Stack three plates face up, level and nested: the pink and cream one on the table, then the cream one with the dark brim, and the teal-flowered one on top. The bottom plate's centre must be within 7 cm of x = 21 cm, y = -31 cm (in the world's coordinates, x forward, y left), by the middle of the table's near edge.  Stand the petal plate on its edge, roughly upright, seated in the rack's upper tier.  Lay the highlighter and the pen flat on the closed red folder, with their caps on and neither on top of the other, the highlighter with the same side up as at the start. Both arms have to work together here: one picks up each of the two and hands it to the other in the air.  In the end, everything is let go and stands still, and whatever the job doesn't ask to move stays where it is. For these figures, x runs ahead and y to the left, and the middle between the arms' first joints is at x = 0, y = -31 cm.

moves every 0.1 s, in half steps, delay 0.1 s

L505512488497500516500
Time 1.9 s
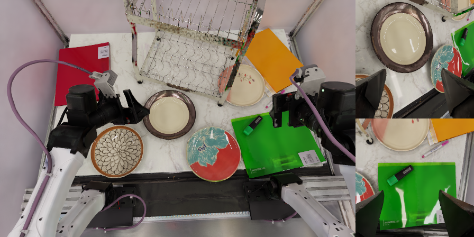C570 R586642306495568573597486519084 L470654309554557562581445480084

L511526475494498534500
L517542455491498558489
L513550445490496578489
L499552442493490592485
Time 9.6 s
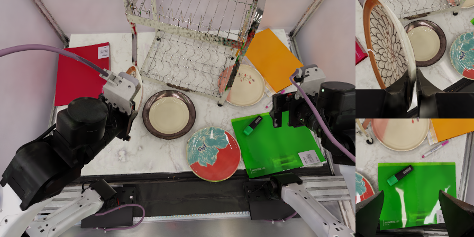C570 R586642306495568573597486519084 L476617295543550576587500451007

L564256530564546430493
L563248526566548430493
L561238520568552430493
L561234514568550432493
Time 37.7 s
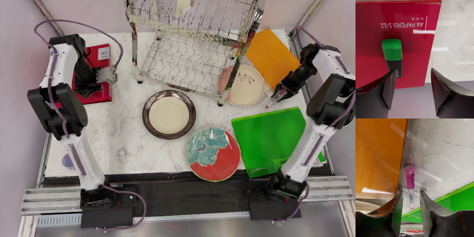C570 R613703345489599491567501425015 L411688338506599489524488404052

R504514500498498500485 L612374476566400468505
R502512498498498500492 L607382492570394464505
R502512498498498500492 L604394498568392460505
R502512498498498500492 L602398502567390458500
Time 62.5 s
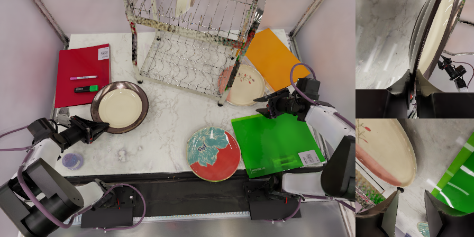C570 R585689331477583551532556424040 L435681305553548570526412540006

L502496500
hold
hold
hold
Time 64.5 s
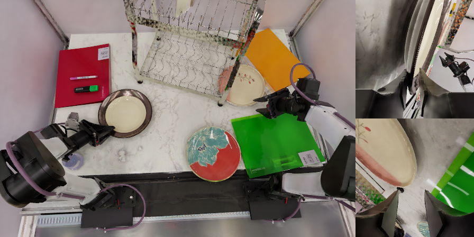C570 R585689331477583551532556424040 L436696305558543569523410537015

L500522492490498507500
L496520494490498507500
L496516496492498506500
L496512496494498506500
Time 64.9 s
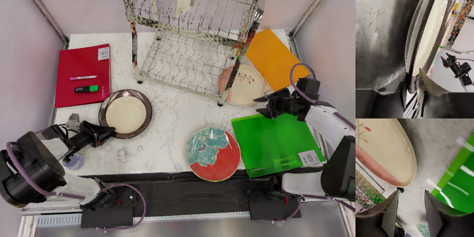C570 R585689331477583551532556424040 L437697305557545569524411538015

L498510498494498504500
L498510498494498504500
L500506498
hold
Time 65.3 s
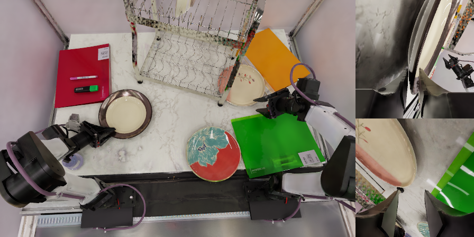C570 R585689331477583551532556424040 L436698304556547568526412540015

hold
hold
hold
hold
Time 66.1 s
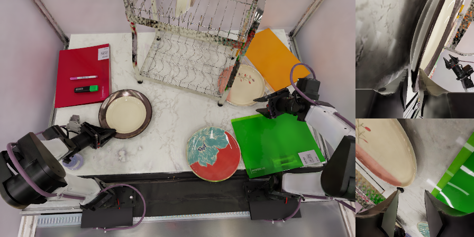C570 R585689331477583551532556424040 L436698302556549567524413543015

L462456462506502500500
L462448458508506500500
L478426463508508498508
L496406470508512498508
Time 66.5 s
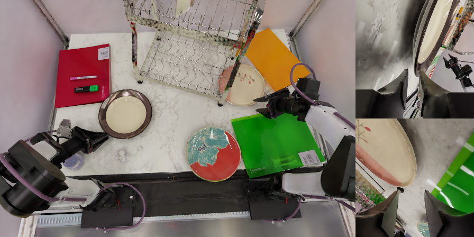C570 R585689331477583551532556424040 L429693297554550568526414544017

L559414481508530498510
L609430486508546498505
L657460485504562496506
L677478482500570492500
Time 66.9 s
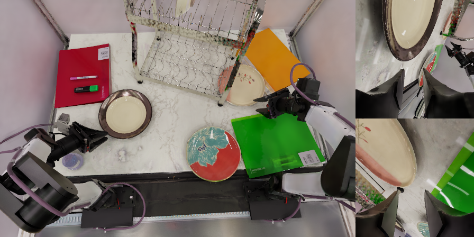C570 R585689331477583551532556424040 L441682295565550557539414532028

L680492476497570490506
L671496482498568492500
L665498485502564494506
L663500491506562496500
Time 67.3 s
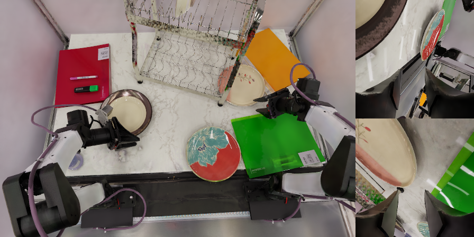C570 R585689331477583551532556424040 L472682288584550521547413516034

L653514495506554494505
L642530500502548494500
L611534518504532492500
L590528531507524490500
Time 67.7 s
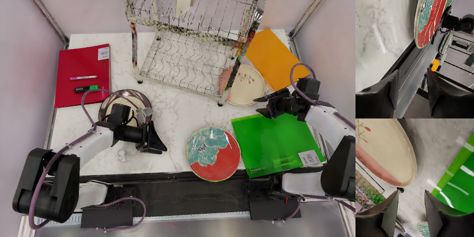C570 R585689331477583551532556424040 L495688280587548490549413504039

L556510541513510491500
L534496542513502491500
L518488535513498491500
L512486529510500493500
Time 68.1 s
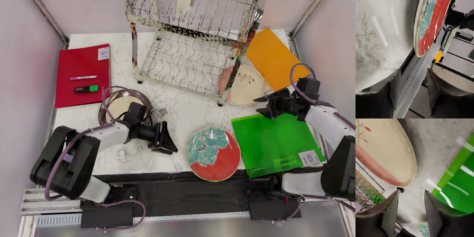C570 R585689331477583551532556424040 L501691282587547487547412501039

L509488525508500494500
L509490521506500494500
L507492518506500494500
L505494512
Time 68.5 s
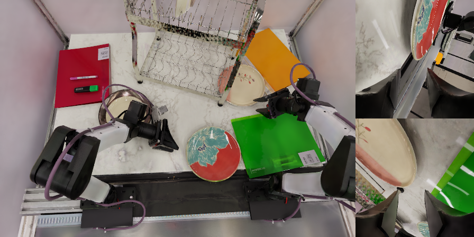C570 R585689331477583551532556424040 L501690285588546489546411498039

L502496506
L502496502
hold
hold
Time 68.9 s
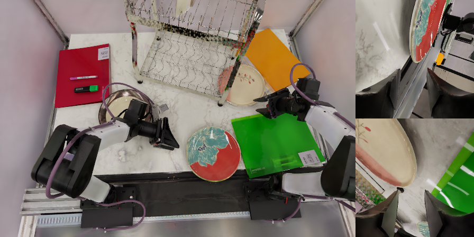C570 R585689331477583551532556424040 L502690286589545489545411497039

hold
hold
hold
hold
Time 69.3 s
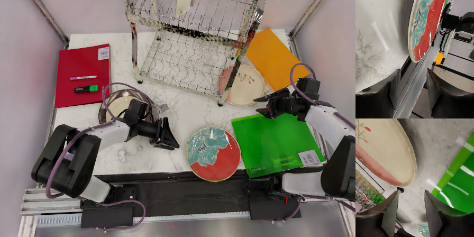C570 R585689331477583551532556424040 L502689286589545489544410497039

L512516497
L524530497
L536538494
L543542492
L543538492
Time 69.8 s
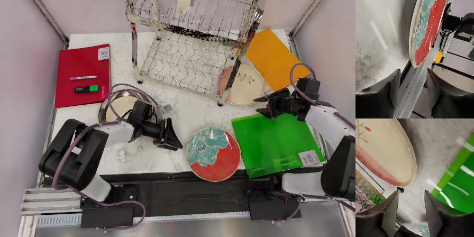C570 R585689331477583551532556424040 L507693285589543486543410498039

L542538496504496504500
R502518506 L540536500504494506495
R503536512 L538534500504492506495
R501548518500500500493 L536532502504492506492
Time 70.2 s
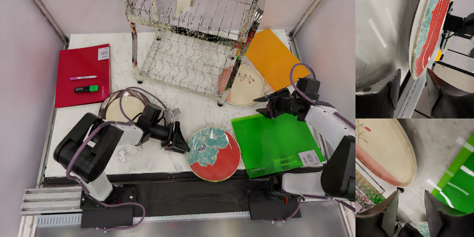C570 R586690331477583551532556424040 L514697283589542484543410498035

R499554522500500500493 L536532504506490506495
R495548522502500500493 L524526507506490506491
R493542520 L511518511506490506493
R491536518502500500494 L501516512506490506500
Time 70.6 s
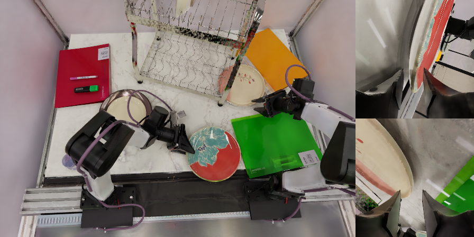C570 R586697335477583551532556423031 L518699283589542485543410498024

R487534515 L497514510506492506500
R485526509 L498514508504494506476
R488518505 L496514506504494506476
R492510502 L496512504504494506486
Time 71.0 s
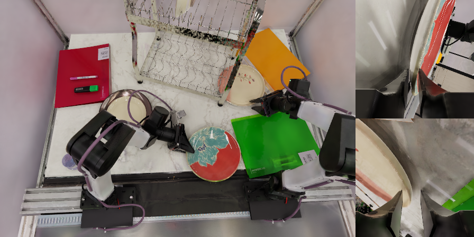C570 R585700337477583551532556423027 L519699284589543487543410497007

R492508500 L496512500502496506493
R492508498 L496512500500496506493
R492510498 L496510500500496506493
R492510496498500502493 L496510500
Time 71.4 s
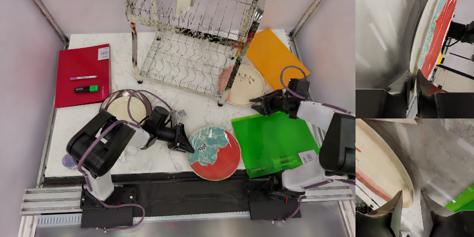C570 R585700337477582552532557424027 L519699284589543488543410497007

R494510494498500502493 L496510498
R496510492498500500495 L496508498
R496508492 L496508498
R498504496 L496508498
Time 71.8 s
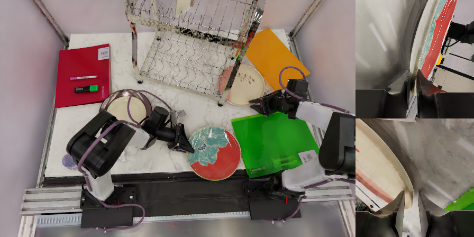C570 R585701337477582552532557424020 L519699284590543488543410497007

L496508500
R500502496498500500480 L490478501
R500502496498500500480 L486448503
R500500496498500500489 L474408506
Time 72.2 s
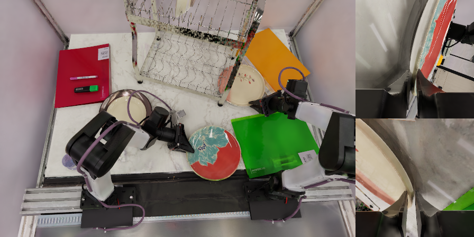C570 R585701337477582552532557424007 L518699284588546490546411497008

R500502496498500500494 L469372508498500498493
R511488479496500502494 L440358529499484490493
R520476463494500506494 L423348550503472480493
R535476442494498506494 L404348569510458473493
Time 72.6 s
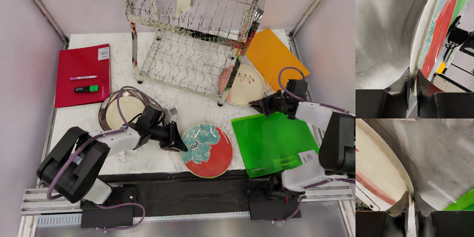C570 R585700337477582552531557424007 L508689287582557500556418507008

R544480424494498504494 L390360568510452473493
R546466427 L385374555508450472493
R539446440 L385380551508448472493
R526406457506494500495 L387378550510448471493
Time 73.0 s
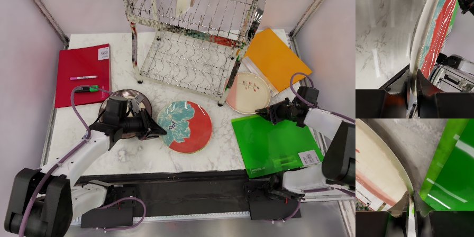C570 R592699325478586547529551419006 L485678299576557532551418524008

R516374471510492503495 L387374552514446471493
R511368453514488501495 L387370552518446473493
R514368439518482497496 L387366556523448475493
R507392414522472497496 L384358559527448480493
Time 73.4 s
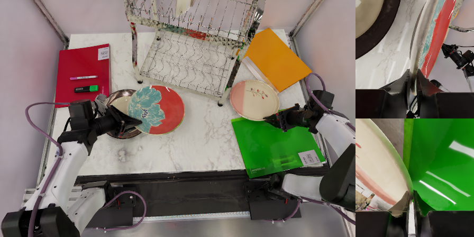C570 R596689313480589541530545416006 L462672305559558557537418545008

R492416393520460499496 L380344567533448484493
R455444383517444511496 L374336571537450488493
R419466375515430521496 L372334571539450492493
R372482394516420531496 L370338569538450494493
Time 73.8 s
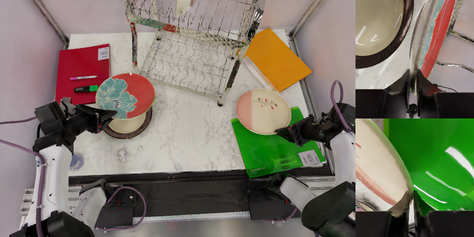C570 R598683295479590538545544422006 L440663312534558574518419556008

R340484419520416537496 L366342570536450498493
R322480464526422538496 L366348570534452498493
R316474497528432540496 L366348572536454502493
R318464528524448537496 L386354566538462504493
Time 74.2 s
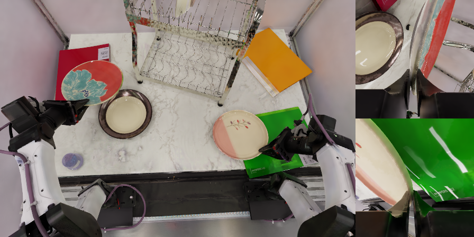C570 R576687281460588523572546448006 L418655319508560579500420560007

R323454554520462537496 L406358561540472506493
R331446574516474533496 L443366551542488508493
R339444587514480527496 L469372544543500511493
R362434596517488521496 L488374539545508513493
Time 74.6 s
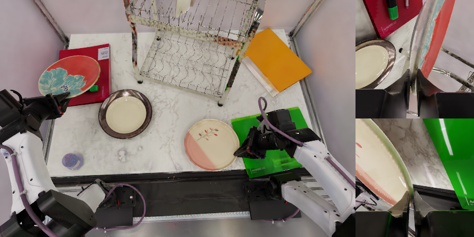C570 R554690280451587507581548465006 L407653321495563578489422562007

R378424605525490523496 L496374538545510513493
R411424593527498526495 L496374538545512513493
R436432570523500525496 L498374538545512513493
R453438549519500525495 L498378538545514513493
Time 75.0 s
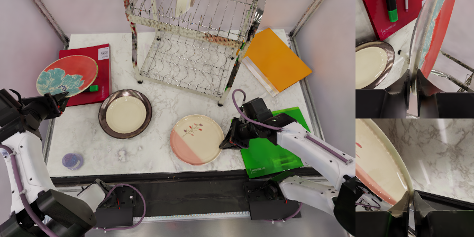C570 R544689288452587508582548470006 L406652322493562578487422561007

R460440542517498525495 L504392532541516512493
R458438540517498525496 L508412527535516512493
R458438540517498525495 L515436521529516510493
R460440538517498525495 L513458517522514505493
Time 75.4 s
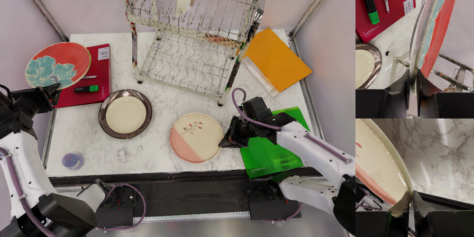C570 R544687289452587510582549470006 L405641325493552585492414551007

R464450530515496523495 L509476513514510503493
R473464514509496519496 L505490510508506502493
R482478499503496514495 L500498506
R490486493500496508496 L498504504
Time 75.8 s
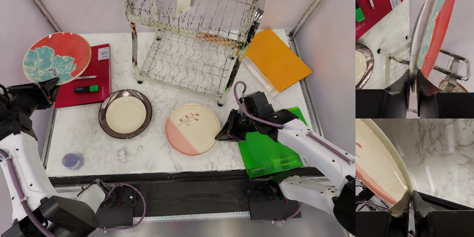C570 R540682294445582515578557473006 L406637326496545589496411545007

R496492494 L498508502
R498496496 L500510500
L500510500
L500510498
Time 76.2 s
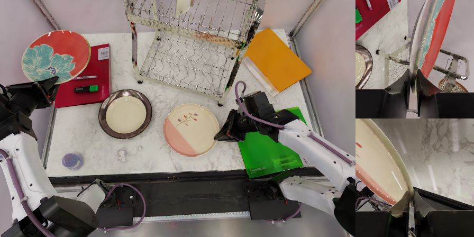C570 R539681293443581514576559474006 L406637326496545589496410544007

L498510498
L498510498
L498510498
L500510498
R502530500 L498510498
R502560500 L498510500
R502590500 L498508498
R504620494496500496495 L500508500
R509616486492500494495 L498508498
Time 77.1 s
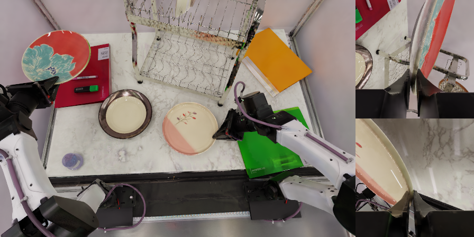C570 R538687295442580516576560475006 L406637326496545589496411544007

R509592486494500496495 L498508498
R506566494 L498508498
R504556498 L500508498
R521568481495500488495 L502506498
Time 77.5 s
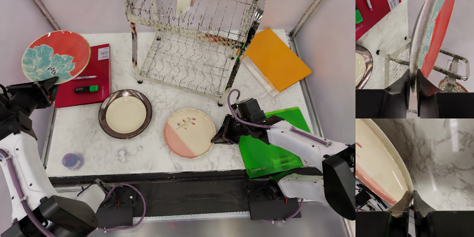C570 R538696295442580515576560475006 L406637327495545589496411545007

R540580460487502477495 L502506498
R543572456485502477514 L502504500
R540562460489500479514 L500504500
R534552470491500481512
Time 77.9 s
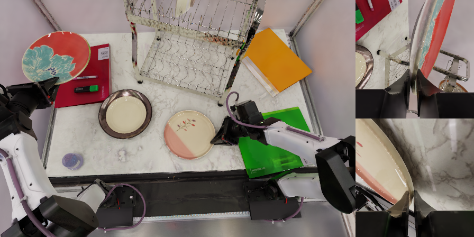C570 R538699294442580514576559474018 L406637326495546589495411545007

R538556466489502479500
R540556464487502477500
R540556464487502477500
R540556464485502477500
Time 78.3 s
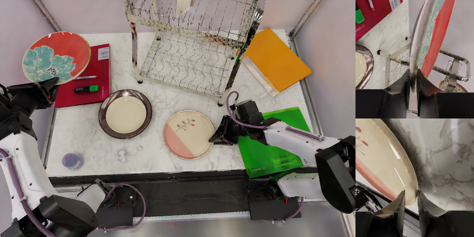C570 R538699294442580514576560475019 L406638326495546589495411546007

R538550466487502479500
R532538474491502481500
R538520472489504481505
R546502473489504481505
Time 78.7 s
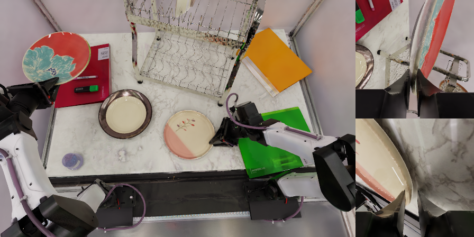C570 R538701293442580513576560475019 L406638326495546589495411546007

R550478471489504481506
R552454473491502481500
R527436486507490482500
R502424502523476483500
